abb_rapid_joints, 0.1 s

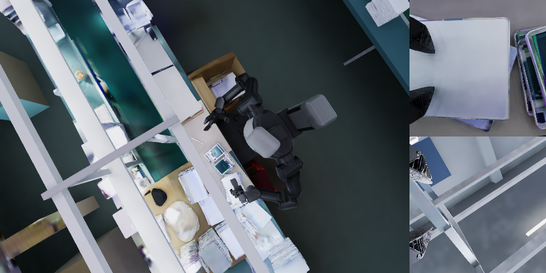R joints 39 -32 -3 -102 57 -33 -62, 307 -279 269, 80 25 55, -36 -54 76, 65. L joints -8 57 -31 -121 -40 37 -87, 344 312 64, 0 0 -100, -99 11 0, 49. Camera 383 -145 1529, -3 -5 -100, -86 52 0
T_ROB_R: MoveAbsJ [39.3,-32.0,-3.2,-102.4,56.7,-33.0,-61.8], vmax, fine, tool0;
T_ROB_R: g_MoveTo 64.6;
T_ROB_L: MoveAbsJ [-7.9,57.5,-30.5,-120.7,-40.2,37.1,-86.9], vmax, fine, tool0;
T_ROB_L: g_MoveTo 49.4;

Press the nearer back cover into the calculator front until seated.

T_ROB_R: g_MoveTo 65.0;
T_ROB_L: MoveAbsJ [-8.0,57.4,-30.7,-120.3,-40.2,36.9,-86.6], vmax, fine, tool0;
T_ROB_L: g_MoveTo 49.7;
